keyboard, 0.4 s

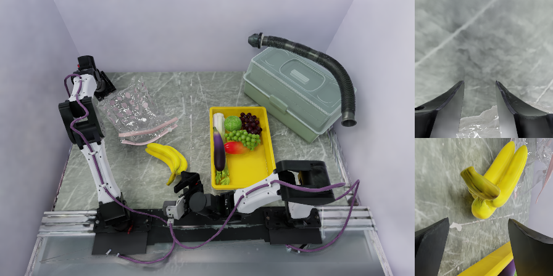R -72 863 321, -73 41 54, -9 -85 52, 73. L -429 890 750, -9 84 54, 81 -26 53, 40. Camera 942, 1 86 51, 100 -1 0

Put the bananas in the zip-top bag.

R> a1 r1 s1 x1
